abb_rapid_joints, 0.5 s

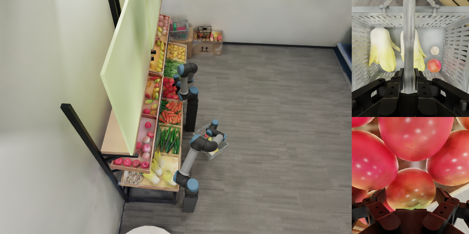R joints -247 -85 155 -145 -100 -27, 169 -760 273, -25 15 -96, -62 -78 4, 85. L joints 61 -41 78 -127 -90 203, -238 -105 276, 0 0 -100, 61 -79 0, 17. Camera 146 1296 2679, 2 -56 -83, -100 -5 1
T_ROB_R: MoveAbsJ [-246.6,-85.5,154.6,-145.4,-100.0,-26.7], vmax, fine, tool0;
T_ROB_R: g_MoveTo 84.8;
T_ROB_L: MoveAbsJ [61.2,-41.3,78.1,-126.7,-90.0,203.4], vmax, fine, tool0;
T_ROB_L: g_MoveTo 17.3;

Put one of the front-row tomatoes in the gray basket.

T_ROB_R: MoveAbsJ [-246.6,-85.4,154.6,-145.5,-100.0,-26.7], vmax, fine, tool0;
T_ROB_R: g_MoveTo 44.1;
T_ROB_L: g_MoveTo 0.3;
